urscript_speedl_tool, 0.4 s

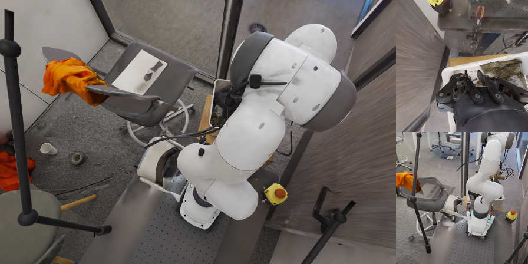R 312 903 400, -6 92 -39, -94 8 33, 34. Camera 1165, 0 93 36, 100 0 0

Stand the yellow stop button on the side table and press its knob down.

speedl(in_tool([0.138, -0.095, 0.003, -0.21, 0.15, 0.30]), a=5)
rq_move(50)
